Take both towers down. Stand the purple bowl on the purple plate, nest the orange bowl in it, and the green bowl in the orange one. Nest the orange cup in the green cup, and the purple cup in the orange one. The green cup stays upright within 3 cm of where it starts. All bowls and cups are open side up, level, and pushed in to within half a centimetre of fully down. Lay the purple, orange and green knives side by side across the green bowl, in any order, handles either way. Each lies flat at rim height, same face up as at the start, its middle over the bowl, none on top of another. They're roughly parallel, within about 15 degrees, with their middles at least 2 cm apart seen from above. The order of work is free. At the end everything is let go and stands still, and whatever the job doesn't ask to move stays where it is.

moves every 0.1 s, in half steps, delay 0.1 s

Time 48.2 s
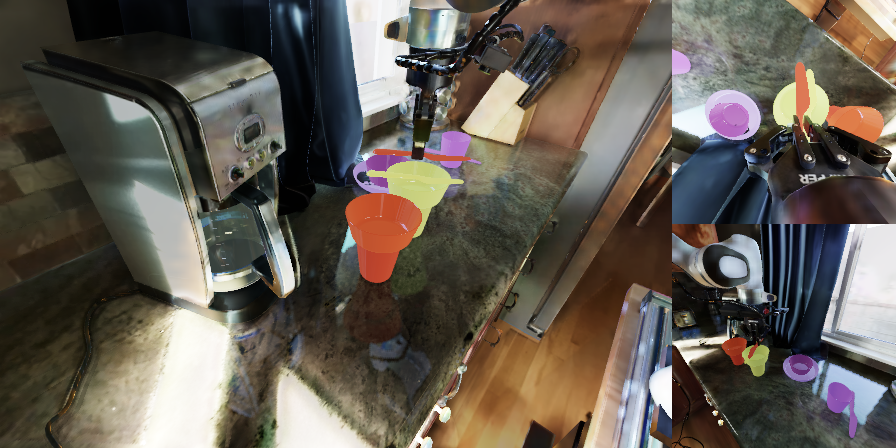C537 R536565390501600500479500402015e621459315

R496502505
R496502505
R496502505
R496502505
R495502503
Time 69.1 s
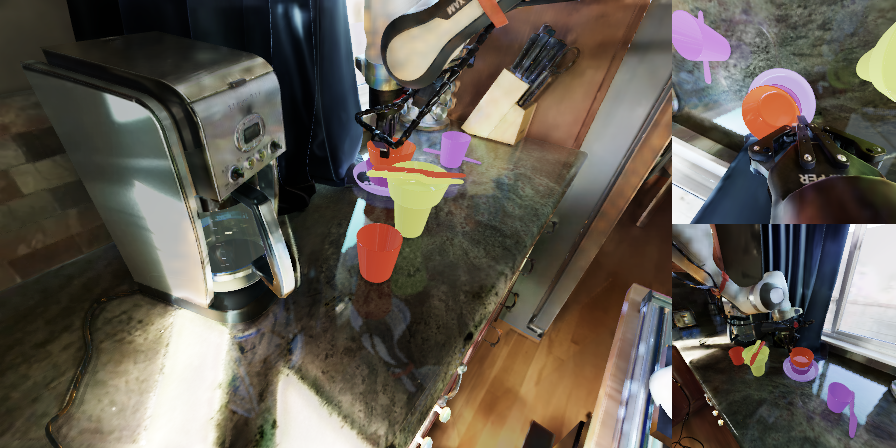C537 R527584427508597521463523410002e602472339

R497538508
R496534509
R496530509
R496528509
R497528511
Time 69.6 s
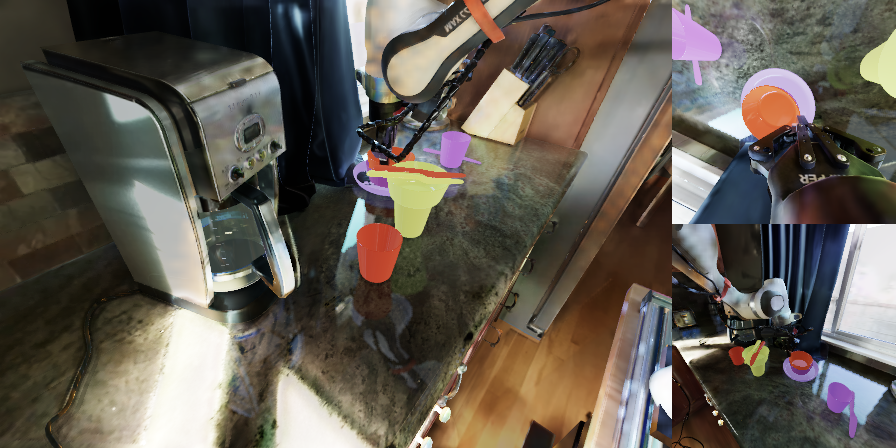C537 R527589427508598521463522410002e601473341

R498526510
R498522510
R498516510
R497512511
R497508511
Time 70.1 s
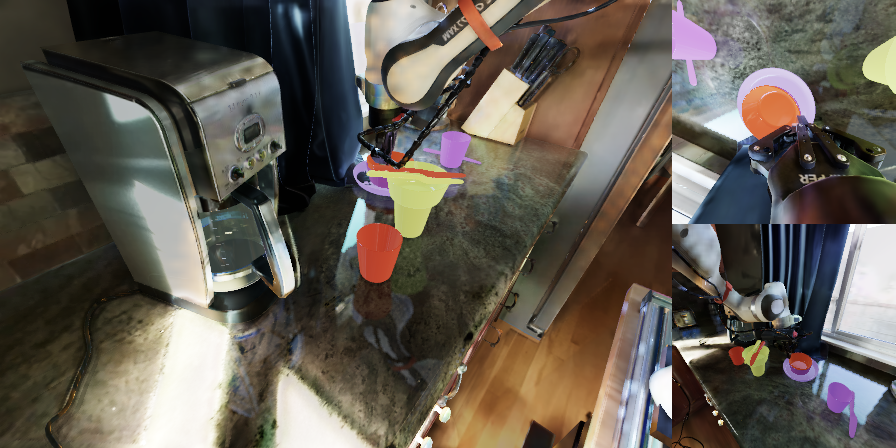C537 R527592427508598520462522410002e600474341

R497508511
R499508512
R498506510
R498502510
R497498508
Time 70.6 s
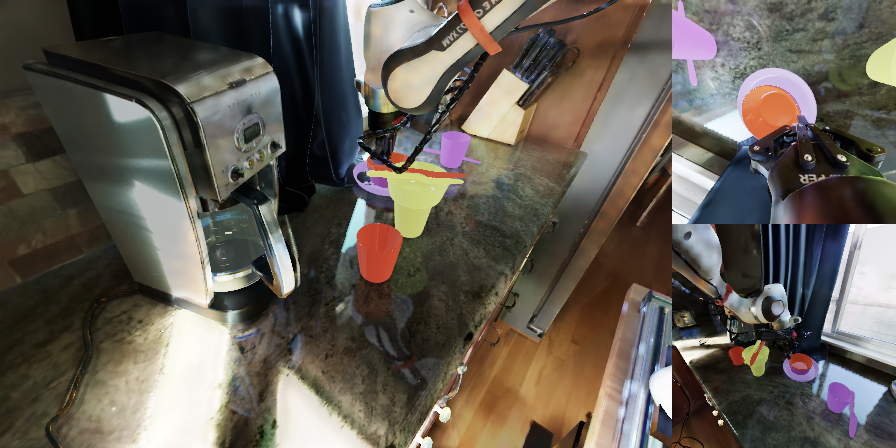C537 R527593428509597522463523410002e599474342

R496498506
R497498504
hold
hold
hold
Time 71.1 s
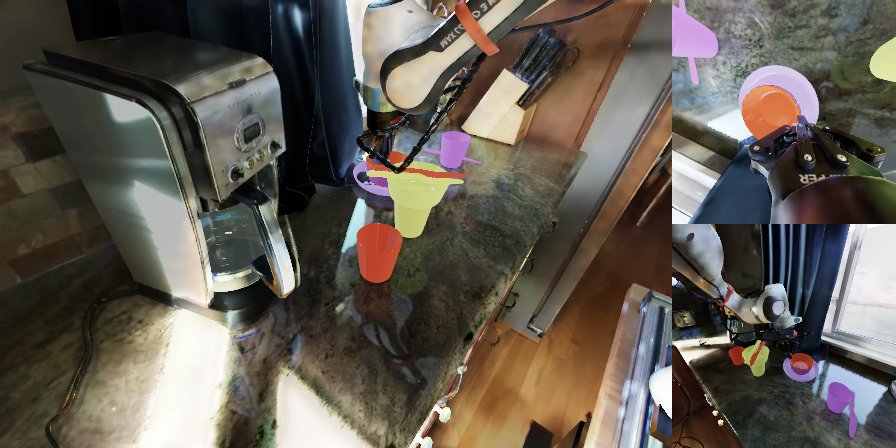C537 R527593429509597522463524410002e599475342

hold
hold
R501500497499500498530
R501500497499500498530
R501498497499500498528
R502500499499500498518
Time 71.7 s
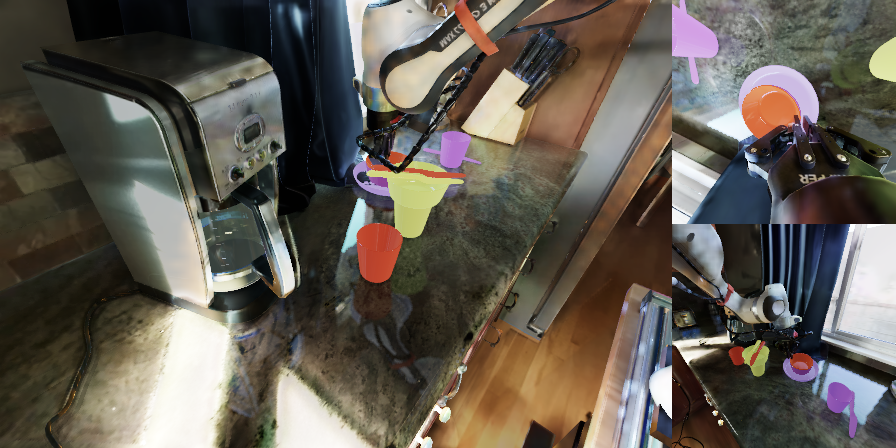C537 R527593429509597522463524410023e599475342

R500478496500500500509
R498458492
R502430486488496504500
R507408478479490506500
R517396462467486510500
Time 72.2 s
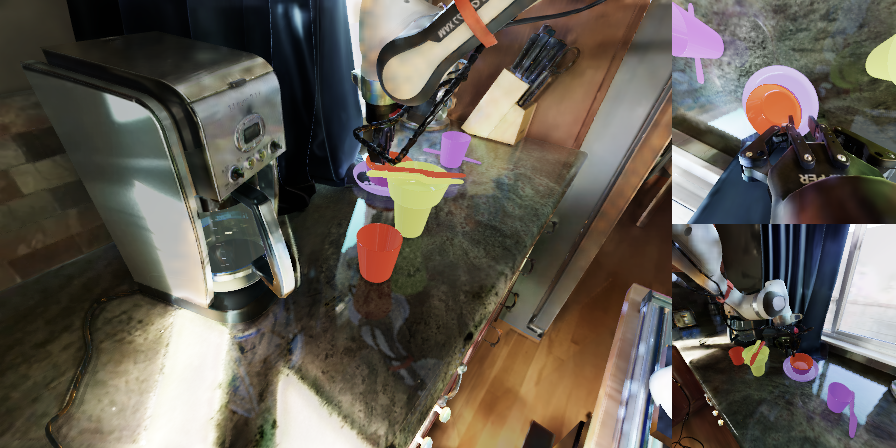C537 R526588429510597521463523410032e600474341

R525394451463482515500
R533408438461480516500
R538422424461480516500
R540442416463482516500
R537460418467484515500
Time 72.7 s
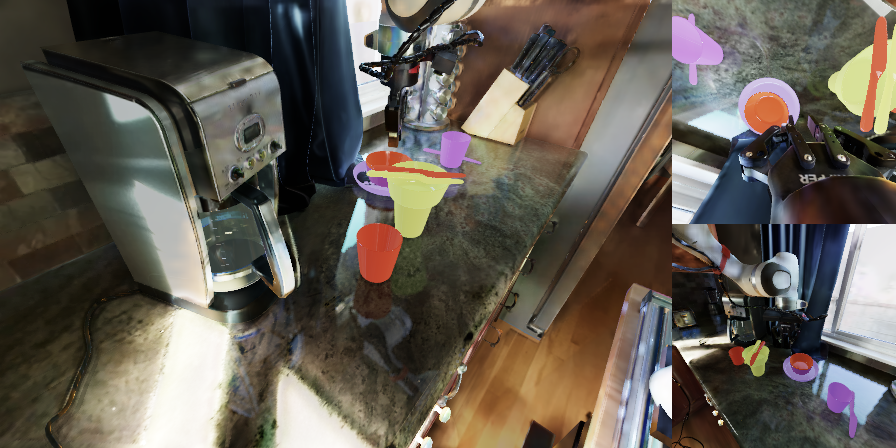C537 R532570420503600498471499404032e607469337

R536472425472486515500
R526486442481488512500
R524492447483490511500
R521494449486492512500
R520494451486494512500
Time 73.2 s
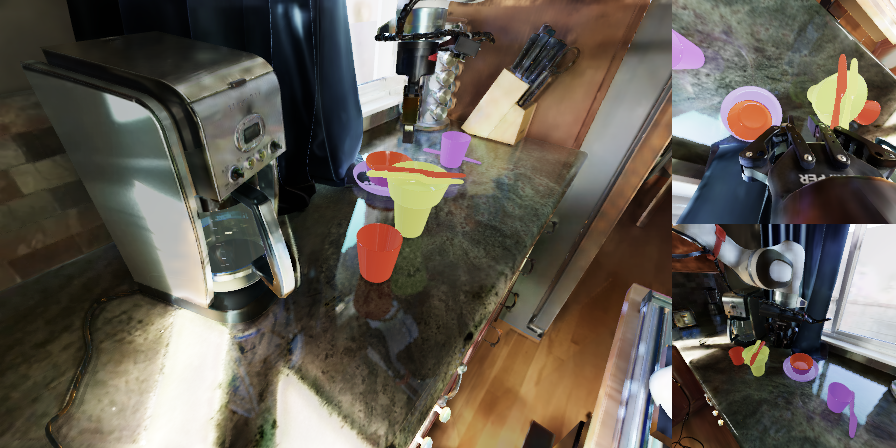C537 R536567412501599486477487404032e611466334

R520492456488494511500
R519492459489494510500
R516492460489494510500
R516492460489496510500
R515492463489496510500
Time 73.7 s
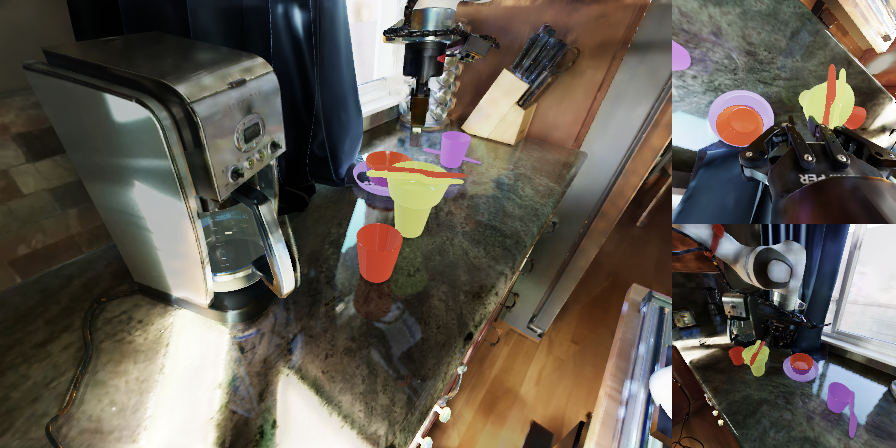C537 R539567408500598479480480404032e612465333

R513492469492496511500
R510492475496498509500
R508494476496498509500
R504494478497498508500
R505494479497498508500
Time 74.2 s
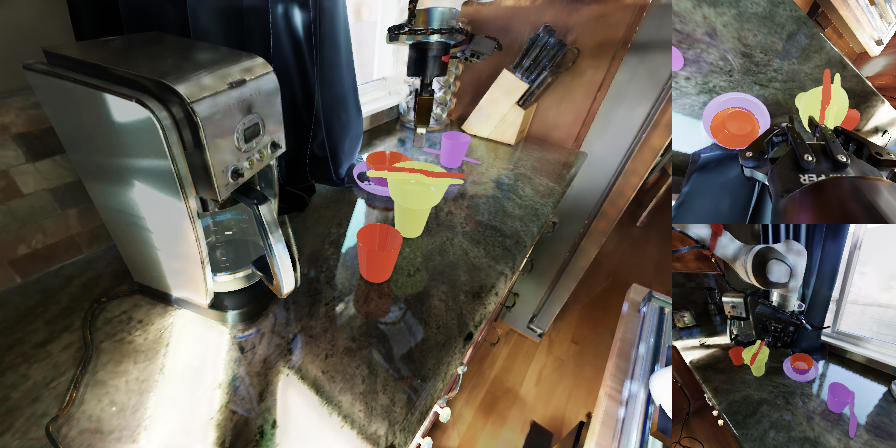C537 R540567406499597477482478404032e613465332

R503494480497500508500
R504494482497500508500
R505494484499500507500
R504496491
hold
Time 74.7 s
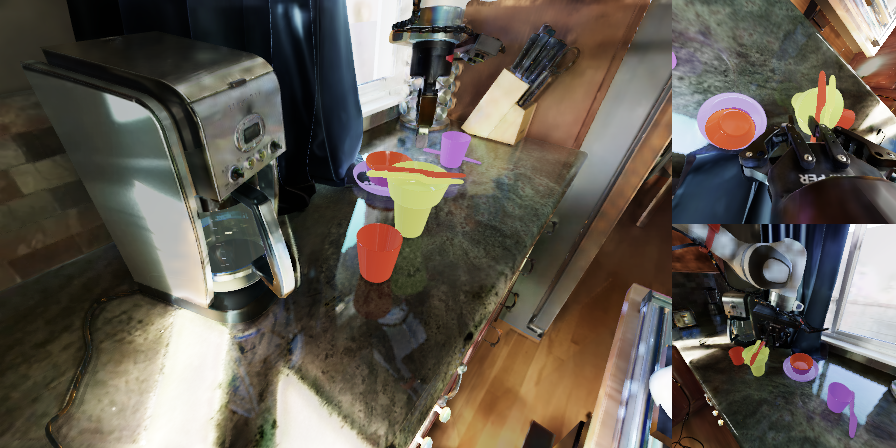C537 R541566404497597476482475405032e614464331

hold
R496504505
R496504505
R496502505
R496502505
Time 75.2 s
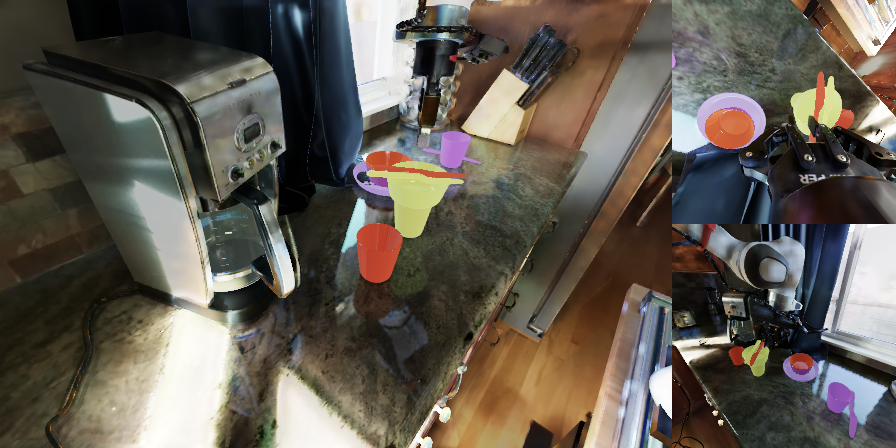C537 R541566403496597477483476404032e615463329

R497502504
R497502504
R497502504
R497502504
R497502504
R497502504
R497502504
R497500504
R497500504
R497498504
R497498504
hold
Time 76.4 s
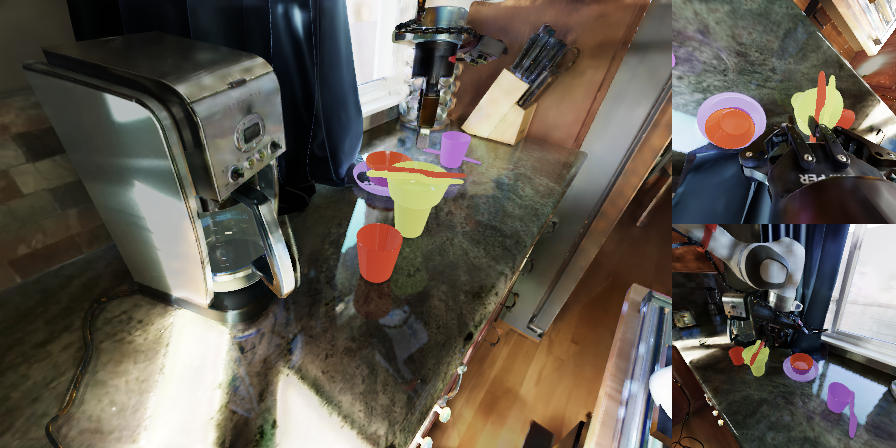C537 R541566403496597477483476404032e615464330

hold
hold
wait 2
R502514495497500499494
R501524493497500499494
R500530491500500500495
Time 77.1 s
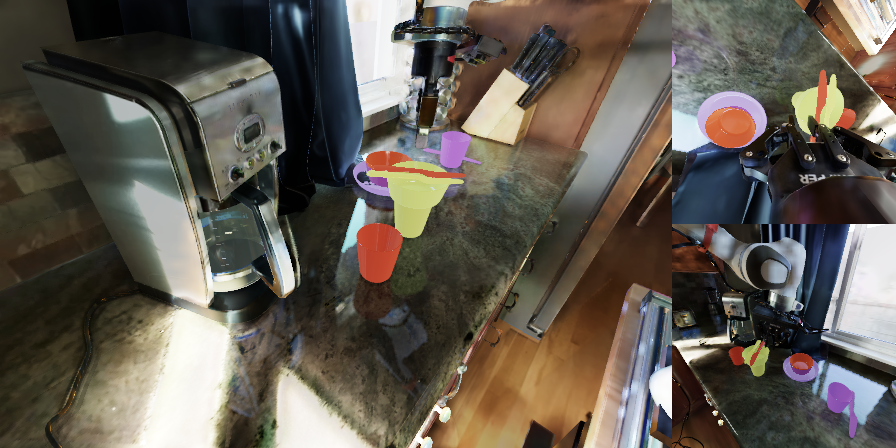C537 R540567404496597476483476404028e615464330

R500532491
R499530489
R500528487
R500526487
R500524487
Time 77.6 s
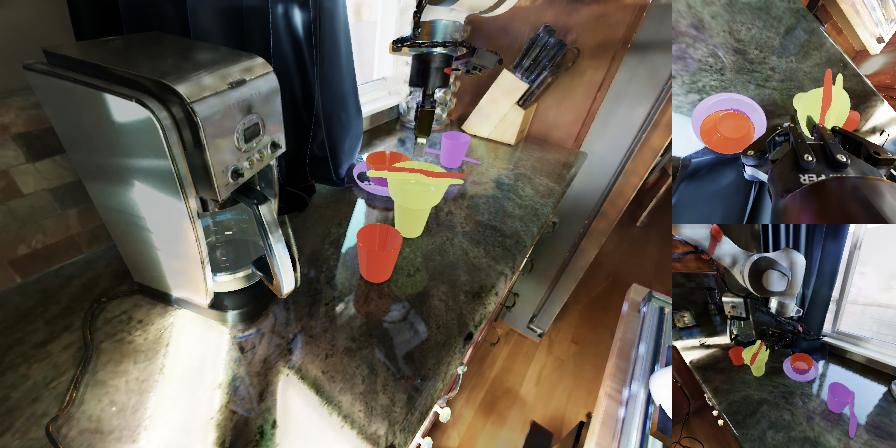C537 R540572403496597476482475405025e613465332

R500524487
R501520488
R501514488
R502510490
R502506490
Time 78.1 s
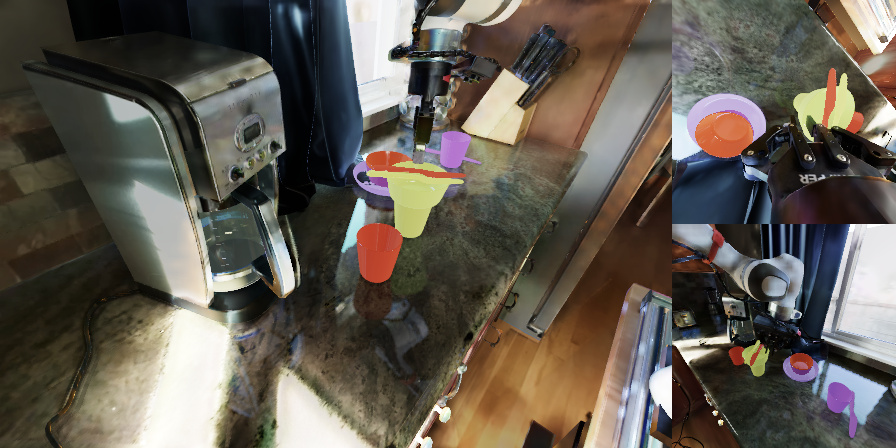C537 R540574403496597476482475405025e613465332

R502506490
R502506490
R502504490
R503500492
R504496494
